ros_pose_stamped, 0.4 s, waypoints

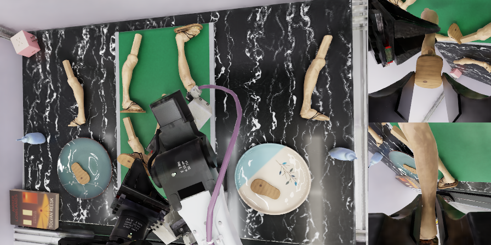R 389 -25 192, 5 51 -86, -55 -70 -45, 20. L 346 0 256, 67 -11 -73, -58 54 -61, 42. Camera 453 -198 705, -1 20 -98, -1 -98 -20
right_pose: {position: {x: 0.3887, y: -0.0245, z: 0.1921}, orientation: {x: -0.921, y: 0.284, z: 0.052, w: 0.261}}
right_gripper: {position: 0.0204}
left_pose: {position: {x: 0.3463, y: 0.0005, z: 0.2555}, orientation: {x: -0.426, y: 0.827, z: -0.217, w: 0.296}}
left_gripper: {position: 0.0423}

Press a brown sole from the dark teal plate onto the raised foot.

right_pose: {position: {x: 0.3847, y: -0.0222, z: 0.1945}, orientation: {x: -0.922, y: 0.279, z: 0.062, w: 0.262}}
right_gripper: {position: 0.0000}
left_pose: {position: {x: 0.3441, y: 0.0025, z: 0.2591}, orientation: {x: -0.432, y: 0.824, z: -0.215, w: 0.298}}
left_gripper: {position: 0.0625}
